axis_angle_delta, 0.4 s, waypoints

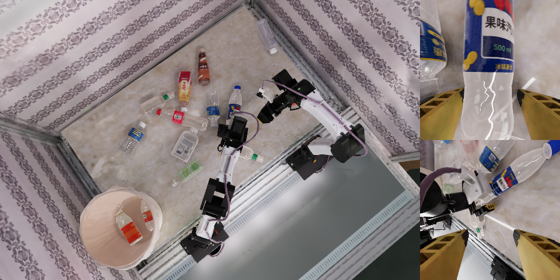R 253 -212 163, 14 57 -81, 25 -81 -52, 69. L 297 -97 21, 34 -32 -88, -71 -70 -2, 78. Camera 148 148 1368, 12 -9 -99, -61 -80 0

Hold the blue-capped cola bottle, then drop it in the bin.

right position: 0.0 0.0 0.0; gripper: 7.0
left position: 0.8 -0.4 0.6; rotation: -0.89 -0.11 -0.45 1.2; gripper: 7.8
